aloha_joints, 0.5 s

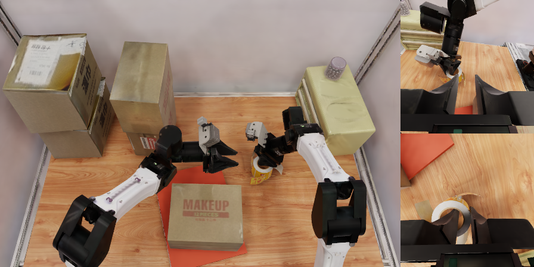R joints 4 122 96 -51 -36 -62, 439 -201 66, 15 60 -79, 95 -31 -6, 23. L joints -32 113 77 33 55 -4, 370 -92 228, 6 -100 -2, -99 -6 11, 30. Camera -6 -5 1027, 49 1 -87, 0 -100 -1
[-0.553, 1.968, 1.339, 0.584, 0.959, -0.073, 0.35, 0.073, 2.134, 1.682, -0.882, -0.636, -1.082, 0.26]

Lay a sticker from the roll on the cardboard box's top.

[-0.549, 1.994, 1.334, 0.637, 1.047, -0.026, 0.34, 0.099, 2.030, 1.908, -1.196, -0.647, -1.075, 0.00]
